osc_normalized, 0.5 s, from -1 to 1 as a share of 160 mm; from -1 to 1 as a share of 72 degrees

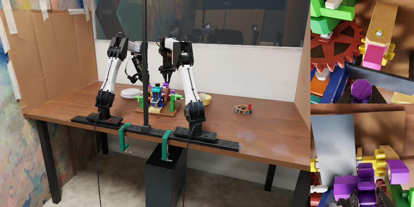R 379 9 179, 11 1 -99, 4 -100 -1, 14. L 366 142 144, -20 -50 -84, 96 6 -26, 14. Camera -982 -405 575, 88 32 -36, 34 -94 0

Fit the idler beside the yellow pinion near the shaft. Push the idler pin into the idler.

[-0.030, -0.015, -0.102, -0.007, -0.009, -0.006, 1.00, 0.000, 0.000, 0.000, 0.000, 0.000, 0.000, 1.00]
